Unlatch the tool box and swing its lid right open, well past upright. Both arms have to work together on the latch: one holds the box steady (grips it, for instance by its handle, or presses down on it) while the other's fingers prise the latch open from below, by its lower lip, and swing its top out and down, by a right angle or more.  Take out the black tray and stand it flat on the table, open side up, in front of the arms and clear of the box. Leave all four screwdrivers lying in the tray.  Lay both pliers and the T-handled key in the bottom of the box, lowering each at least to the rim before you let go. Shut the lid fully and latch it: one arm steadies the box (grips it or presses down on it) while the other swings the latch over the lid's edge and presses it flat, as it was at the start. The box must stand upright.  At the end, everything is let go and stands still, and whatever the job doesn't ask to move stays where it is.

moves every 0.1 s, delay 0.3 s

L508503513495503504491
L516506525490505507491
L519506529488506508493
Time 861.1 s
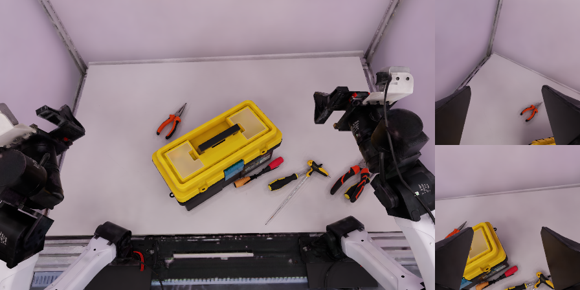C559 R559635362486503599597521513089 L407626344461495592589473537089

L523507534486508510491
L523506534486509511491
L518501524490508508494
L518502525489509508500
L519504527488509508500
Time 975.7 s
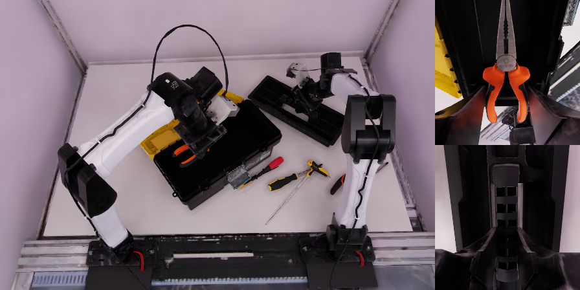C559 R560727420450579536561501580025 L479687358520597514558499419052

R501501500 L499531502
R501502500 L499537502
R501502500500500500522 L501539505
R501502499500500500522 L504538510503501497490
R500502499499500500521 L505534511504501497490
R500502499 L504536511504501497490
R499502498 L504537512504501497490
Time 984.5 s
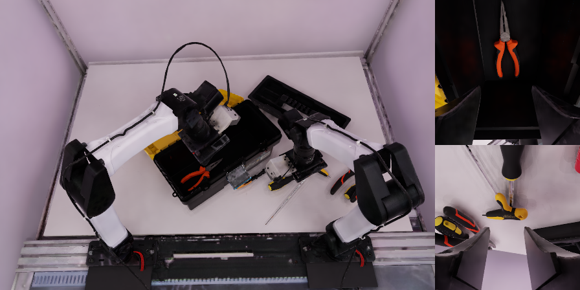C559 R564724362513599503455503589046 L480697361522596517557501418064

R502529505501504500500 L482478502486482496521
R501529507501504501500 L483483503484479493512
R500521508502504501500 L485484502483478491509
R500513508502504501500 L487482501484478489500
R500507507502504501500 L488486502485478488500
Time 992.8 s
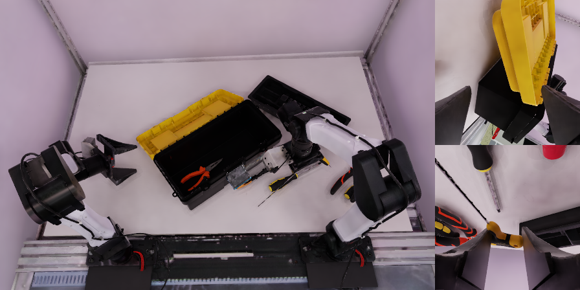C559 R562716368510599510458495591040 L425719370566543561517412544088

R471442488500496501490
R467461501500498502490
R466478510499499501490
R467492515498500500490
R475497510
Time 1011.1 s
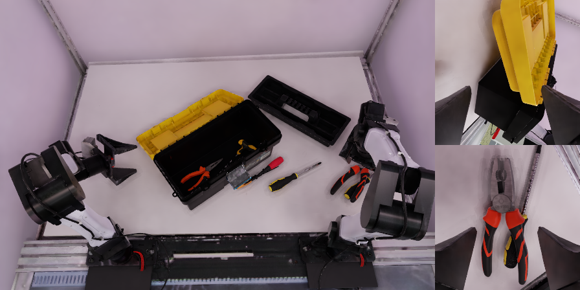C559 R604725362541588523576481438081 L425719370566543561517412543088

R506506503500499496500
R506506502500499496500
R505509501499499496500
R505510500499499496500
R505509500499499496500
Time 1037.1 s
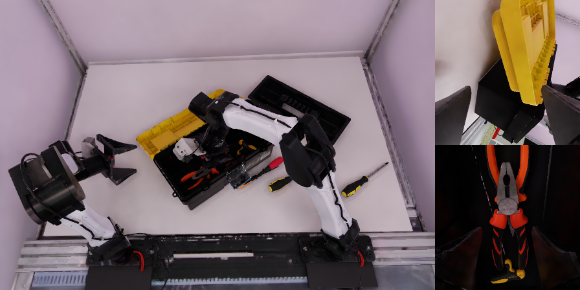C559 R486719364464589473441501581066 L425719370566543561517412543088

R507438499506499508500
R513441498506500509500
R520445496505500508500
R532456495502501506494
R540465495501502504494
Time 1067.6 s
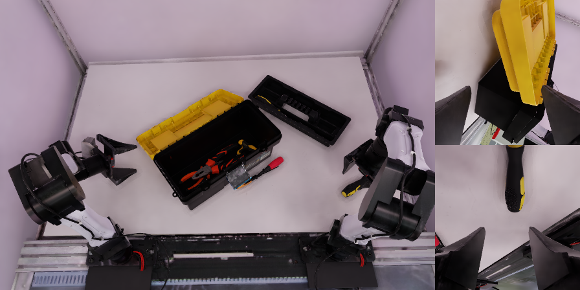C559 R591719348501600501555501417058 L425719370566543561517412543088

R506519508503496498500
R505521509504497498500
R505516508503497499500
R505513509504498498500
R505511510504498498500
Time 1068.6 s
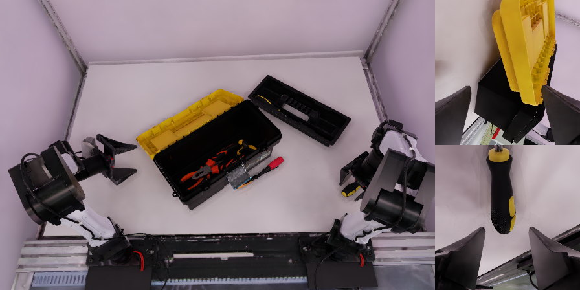C559 R592731344499600497557498418058 L425719370566543561517412543088

R504507508503498499500
R503504507503498499500
R503502506503498499500
R502502506503498499500
R502502505
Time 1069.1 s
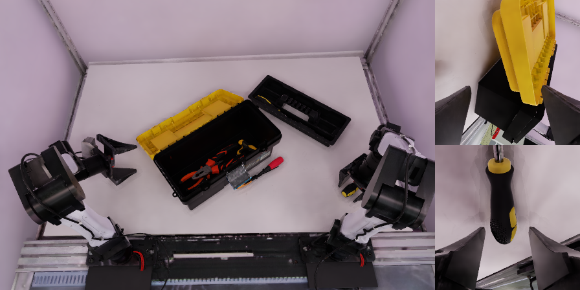C559 R592734344499600498557499418058 L425719370566543561517412543088

R502501505
R502501506
R503500506
R503500506
R503500506
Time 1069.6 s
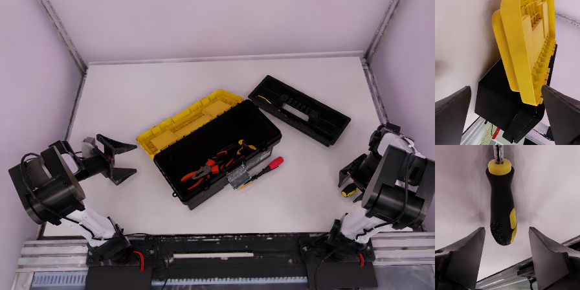C559 R592734344500600498557499418058 L425719370566543561517412543088

R502500506
R502500506
R502500506
R502500505
R502500505
R502500505
R502500505
R502500505
R502500505
R501500504
R501500503
R500500502
hold
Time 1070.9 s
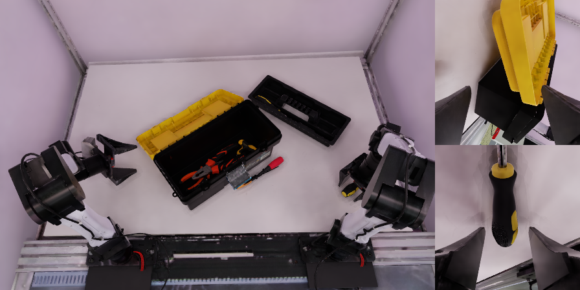C559 R593734345500600500558499419058 L425719370566543561517412543088

hold
hold
R499500501500500500460
R499500501500500500460
R499500501500500500460
R499500501500500500471
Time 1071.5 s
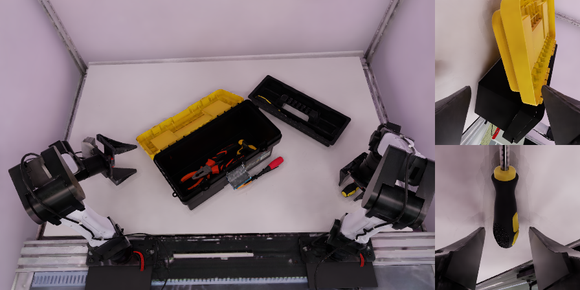C559 R593734345501600500558500419049 L425719370566543561517412543088

R499500501500500500471
R499500501500500500471
R500500500
R500500500
hold
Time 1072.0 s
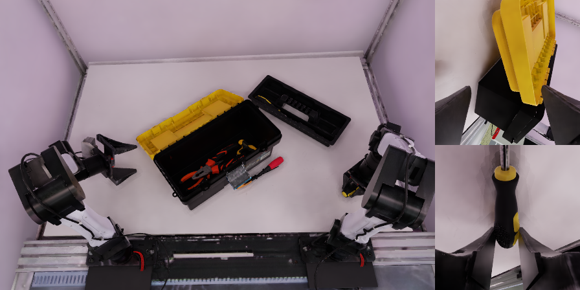C559 R593734345501600500558500419030 L425719370566543561517412543088

hold
R500481500
R500461501
R501451505500497500490
R502446509501493500490
R500459507500486500490
R496472503497479501490
R495481503496474502490
R497485507496471502490
R500487511497470501490
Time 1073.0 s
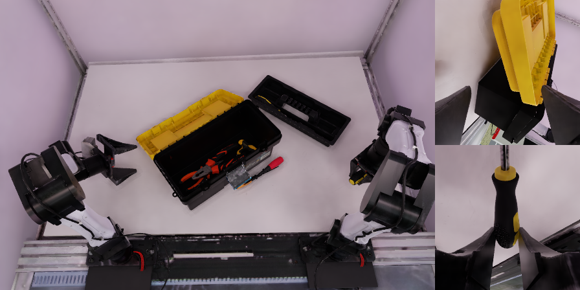C559 R595720351502600504564501424030 L425719370566543561517412543088

R500488514498470501490
R500488515499470501490
R500488515499470501490
R500489515499470501490
R499489516499469501490
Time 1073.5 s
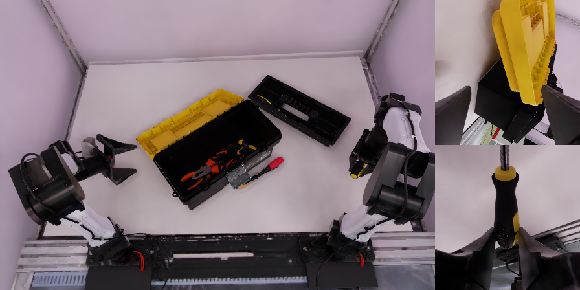C559 R595717355501600502586500448030 L425719370566543561517412543088

R499489517499469500490
R499490518499469500490
R498490518499470500490
R498491518499470501490
R498491519499470500490
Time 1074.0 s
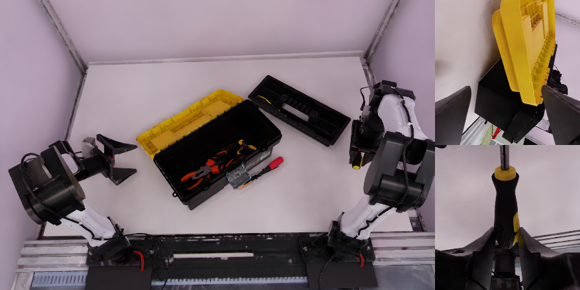C559 R594714362500600502598500480030 L425719370566543561517412543088

R497491519499470500490
R496492520499470500490
R495492520499470500490
R495492520498470500490
R495492521498469500490
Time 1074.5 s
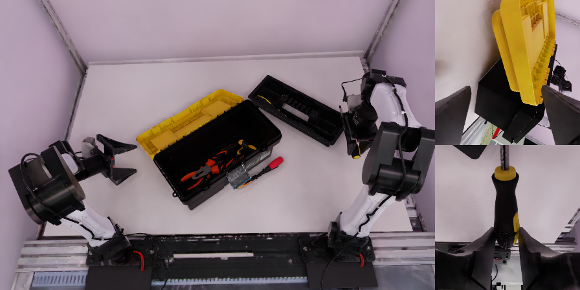C559 R594713370500600502599500513030 L425719370566543561517412543088

R494493521499469500490
R493493520499469500490
R492494519499470500490
R491494520498470500490
R485495525498473500490
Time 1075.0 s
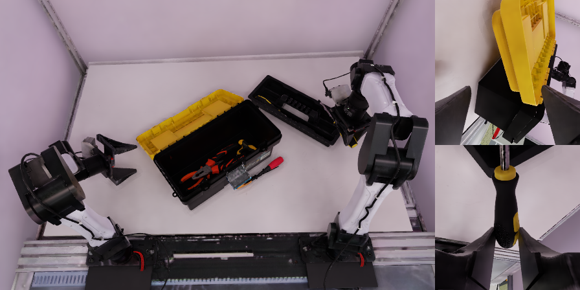C559 R591712379499600501587500549030 L425719370566543561517412543088

R481495528498476500490
R479496527499481500490
R484496517499487501490
R487498510498491501490
R489499507498493500490
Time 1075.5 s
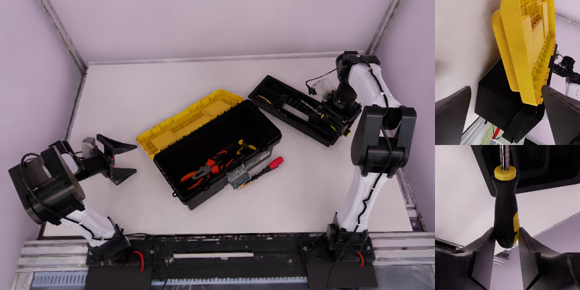C559 R585713390499600501570500571030 L425719370566543561517412543088

R488500509498494500490
R487501508499494500490
R489500508499495500490
R491499506500496500490
R492499508500496500490
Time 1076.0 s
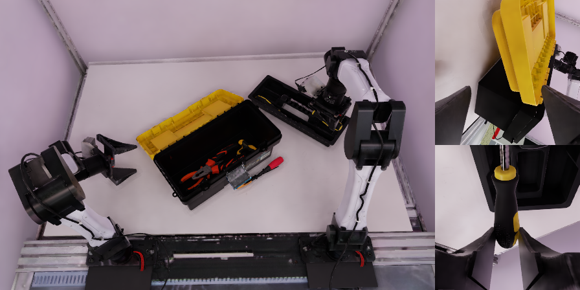C559 R582715394499600500565501576030 L425719370566543561517412543088

R492499507500496500490
R492499507500496500490
R493498505500497500490
R495496503
R496495503
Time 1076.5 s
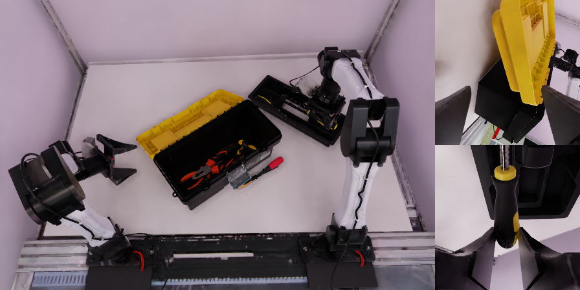C559 R579716395499600499563501578030 L425719370566543561517412543088

R497495502
R497495502
R497495502
R497495502
R497495502
R497495502
R497495502
R497496501
R498497499
R498498499
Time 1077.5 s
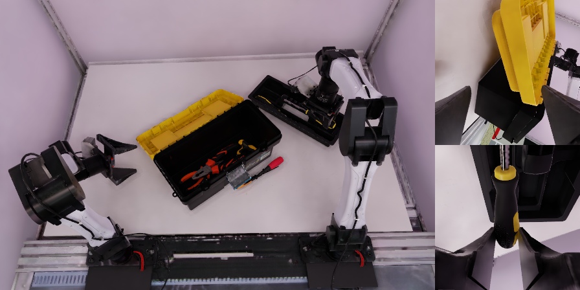C559 R579716396499600500563500578030 L425719370566543561517412543088

R498498499
R498498499
R498498499
R498498499
R498498499
R499498500
R499498500
R499498500
R499498500
R499498500
R499498500
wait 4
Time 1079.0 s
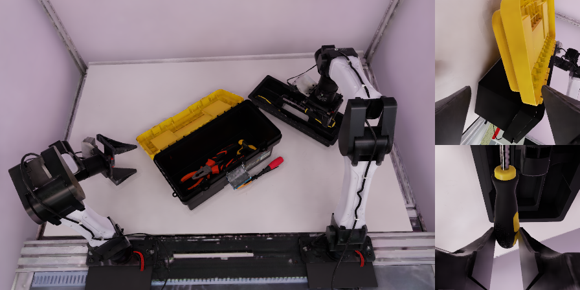C559 R578715397499600500562500579030 L425719370566543561517412543088

R500508498499499500490
R500515497
R500520496500498500490
R500523495
R500517498
R499512503
R500511504
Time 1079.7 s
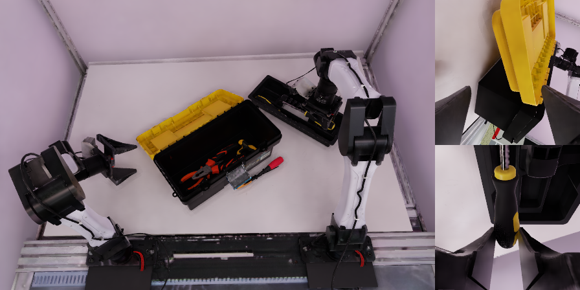C559 R578719394499600497561503579030 L425719370566543561517412543088

R500512502
R500513501
R500514500
R500513500
R500511500
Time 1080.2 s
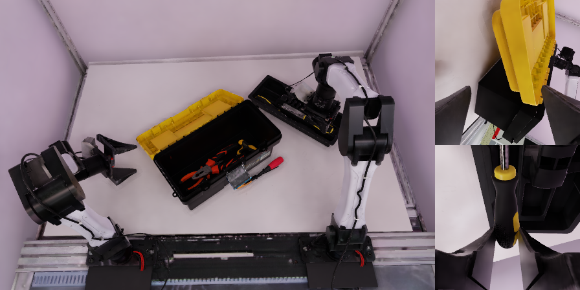C559 R578722395499600498560502580030 L425719370566543561517412543088

R500508500
R500507500
R500507499
R500507499
R500507498
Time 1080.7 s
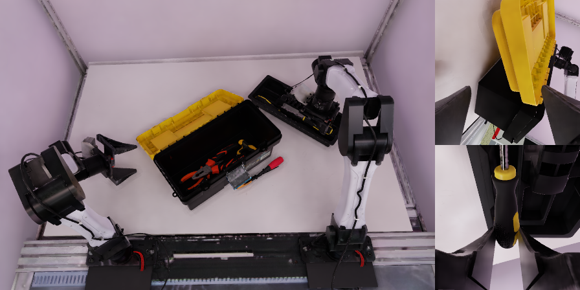C559 R578724395499600499560501580030 L425719370566543561517412543088

R500507498
R500507498
R500507498
R500507498
R500506498
R500503500
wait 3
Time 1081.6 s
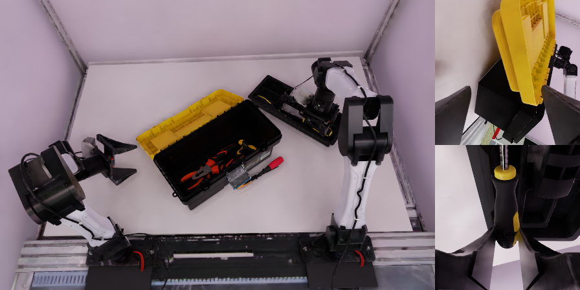C559 R578726395499600499560502580030 L425719370566543561517412543088

hold
hold
R500499500500500500514
R500499500500500500509
R500500500500500501508
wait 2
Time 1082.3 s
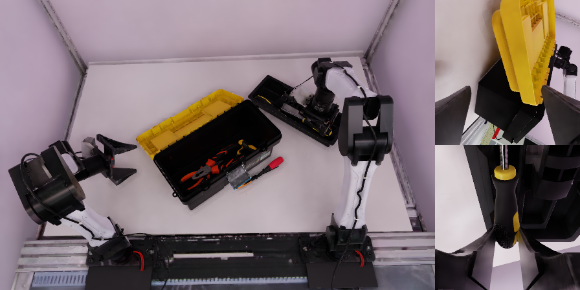C559 R578726395499600499560501580039 L425719370566543561517412543088

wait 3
R501482500
R501465500
R497453495501504499500
R493446489502508498500
R487455475503516497507
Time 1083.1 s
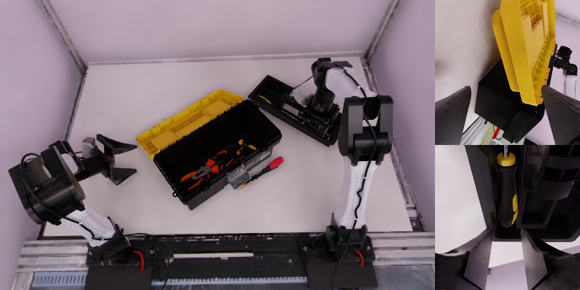C559 R578723396499600500560500580038 L425719370566543561517412543088

R481459467505522495507
R479464465508526495507
R479471463509528495500
R482478465510530496500
R484482467511531496500
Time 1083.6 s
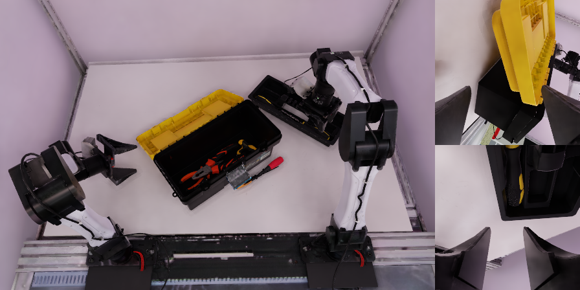C559 R573712390502600503569496572045 L425719370566543561517412543088

R485485472513531497500
R485486475515531498500
R486488477516531499500
R486490478517531500500
R488492480517531501500
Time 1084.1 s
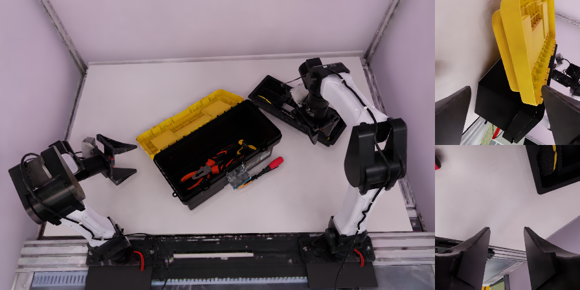C559 R566707374509599510588487545045 L425719370566543561517412543088

R488494480518531502500
R489497485518531503500
R488500488518531503500
R488502496518531504500
R487505502518530505500
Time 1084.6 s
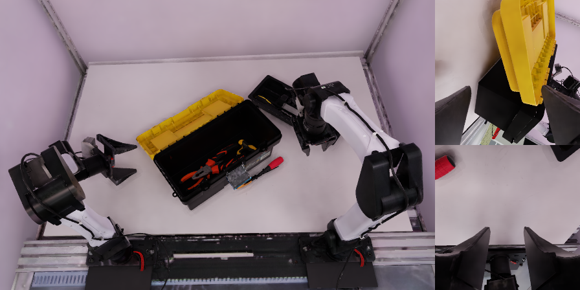C559 R562707364513597519597484517045 L425719370566543561517412543088

R487507507518530506500
R486507510519530507500
R486506512520529508500
R486505513520529509500
R486504514521529510500
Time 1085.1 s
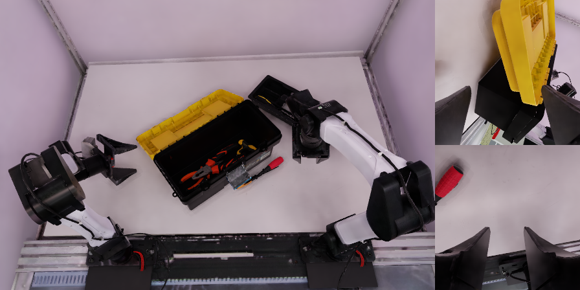C559 R557712360516594529598489482045 L425719370566543561517412543088

R486504515521529510500
R487503515520528511500
R487502515520528512500
R488501515520528513500
R488500515520527512500
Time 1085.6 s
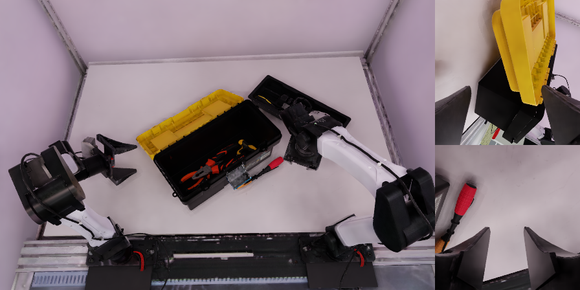C559 R552716360517591538590501457045 L425719370566543561517412543088

R491497515517521510500
R493496515516520510500
R494495514516519510500
R494495512515518510500
R493495512515518510500
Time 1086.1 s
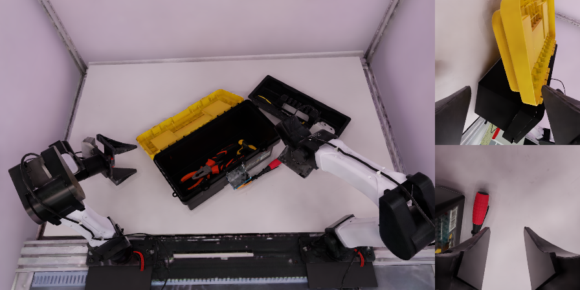C559 R548720362516587547575520437045 L425719370566543561517412543088

R493496513515519511500
R495496512515518510500
R497494511512514508500
R499491512510510505500
R500490512509507503500
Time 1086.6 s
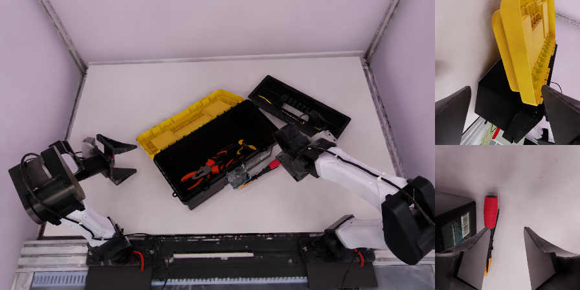C559 R546722362516584552562532429045 L425719370566543561517412543088

R500491510507505502500
R501492508507504501500
R501492507506504501500
R502493507506503500500
R502493507505503500500
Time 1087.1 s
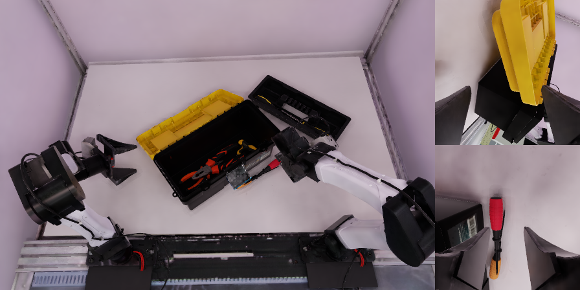C559 R545721363516583554556537426045 L425719370566543561517412543088

R502493507505503500500
R502493507505503500500
R502493507505503500500
R502493507505503500500
R502493507505503500500
R501493506505503500500
R501494505504502500500
R500495503503501501500
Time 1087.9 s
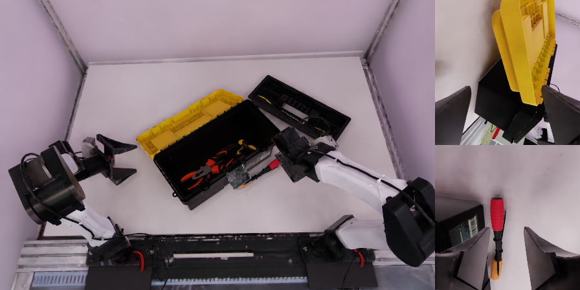C559 R546721364517582555555539426045 L425719370566543561517412543088

R499497502
R499498501
hold
hold
hold
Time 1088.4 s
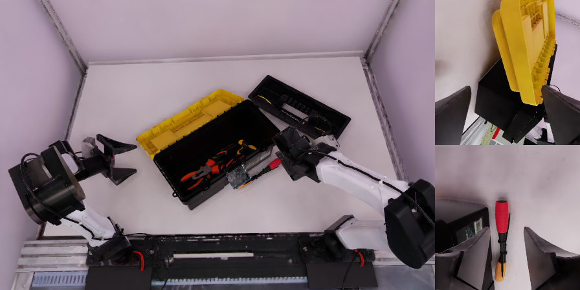C559 R546720365517580557554541427045 L425719370566543561517412543088

R497504504
R494509508
R492514511500500500494
R491520511499500499494
R491521510499500499495
R492520509
R494516507
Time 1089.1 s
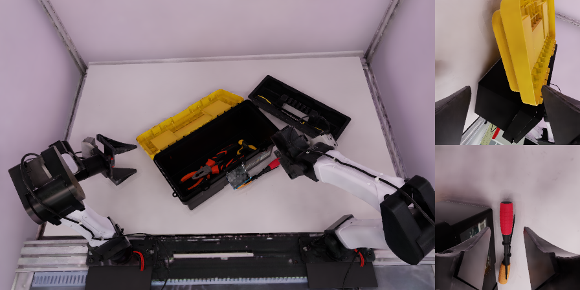C559 R544722367517580558554542427041 L425719370566543561517412543088

R496514506
R496512505
R497512505
R498511503
R498512502
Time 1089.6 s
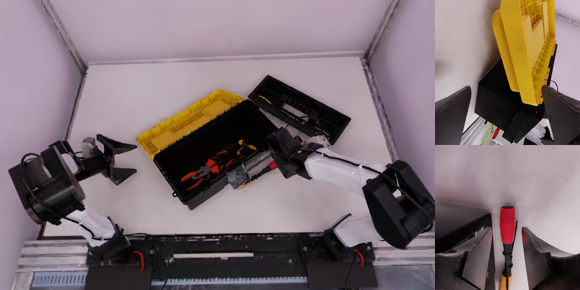C559 R542727370517580558554542427040 L425719370566543561517412543088

R498512502
R499512502
R499510501
R500508500
R500506499
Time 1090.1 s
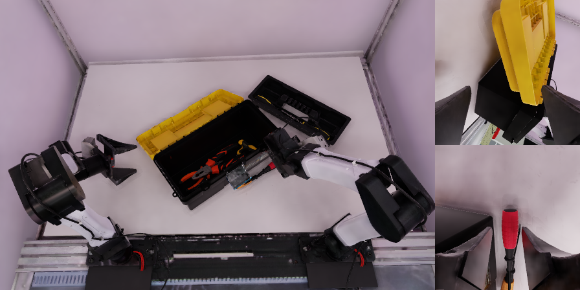C559 R541730371517579558554542427040 L425719370566543561517412543088

R501506499
R501507498
R501507498
R501507498
R501507497
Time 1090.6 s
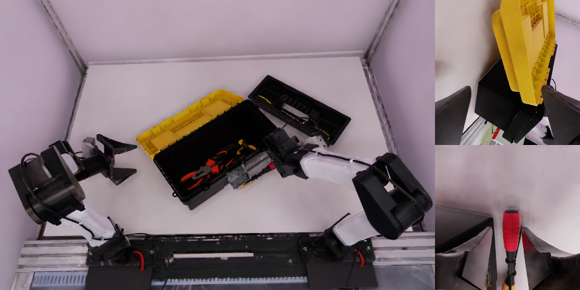C559 R540730372516579559554543427040 L425719370566543561517412543088

R501507497
R501506497
R501504498
R501504499
R501504499
R501504499
R501504498
R501504499
R501503499
R501503499
R501502499
